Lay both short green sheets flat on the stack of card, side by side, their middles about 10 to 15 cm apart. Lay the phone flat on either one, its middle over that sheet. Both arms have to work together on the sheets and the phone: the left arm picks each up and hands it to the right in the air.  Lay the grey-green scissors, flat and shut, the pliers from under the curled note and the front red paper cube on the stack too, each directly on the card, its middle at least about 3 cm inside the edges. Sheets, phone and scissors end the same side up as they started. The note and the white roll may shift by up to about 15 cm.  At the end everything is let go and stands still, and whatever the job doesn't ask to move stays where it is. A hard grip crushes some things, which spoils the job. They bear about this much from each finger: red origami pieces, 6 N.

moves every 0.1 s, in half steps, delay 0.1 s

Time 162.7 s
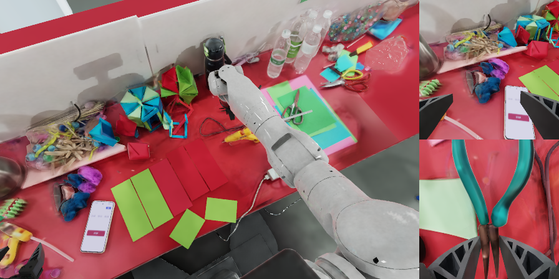C564 R522712389513596526514525404020e554640304 L385671258494559581600500508090e457659176

R558500541507478495490e518502500
R564502542505476494490e520500501
R570504539505474494490e522502500
R572504535505472494490e526504498
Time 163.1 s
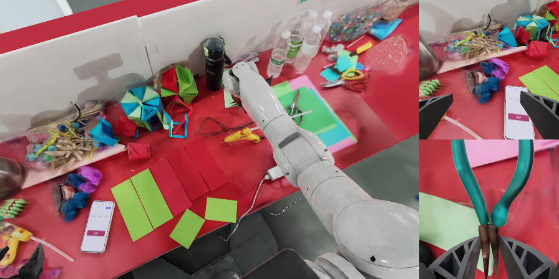C564 R534712398512593534533528410020e558640304 L385671258494559581600500508090e457659176

R573506529503470495490e528502499
R572508522500468496490e528500499
R572510513499468497490e528502499
R570512505496468500490e529502497
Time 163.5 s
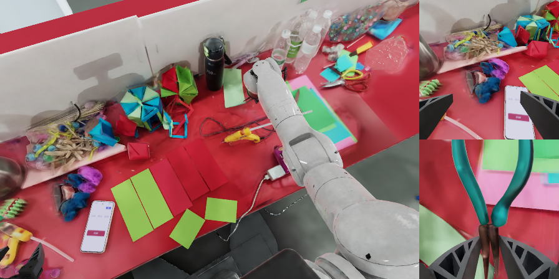C564 R548714403507592538555528421020e563641304 L385671258494559581600500508090e457659176

R564514495493470501490e526500498
R558512487493472501490e526500498
R553512480492472503490e525502495
R550512474491476504490e522500496
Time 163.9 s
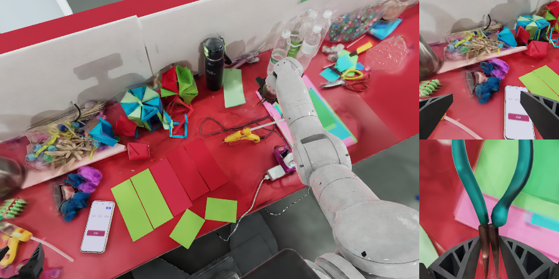C564 R560716401498594534572524435020e568641303 L385671258494559581600500508090e457659176

R542510472490480506490e520500497
R534510473490482506490e517498498
R528506476493486505490e513498500
R521504482494492503490e510500498
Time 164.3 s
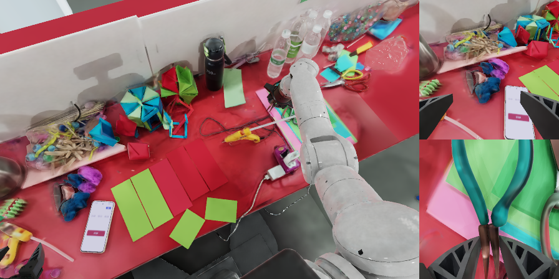C564 R567719396491596526581522446020e572641303 L385671258494559581600500508090e457659176

R510502489496496503490e507498499
Re502498501
hold
hold
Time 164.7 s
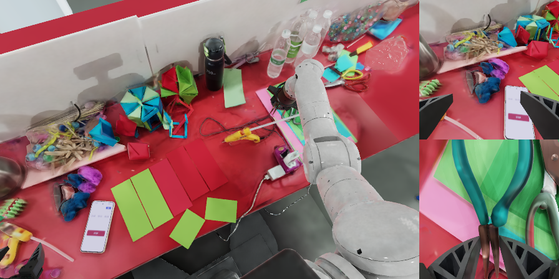C564 R570719393489597523582522448020e573641302 L385671258494559581600500508090e457659176

hold
hold
R497502501
R497506501
R500510500
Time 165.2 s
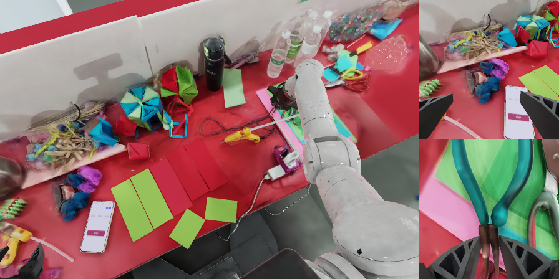C564 R569719393488596524582523448020e573641302 L385671258494559581600500508090e457659176

R499506502
R502504501
R504506502e517492502
R504508502e518490505
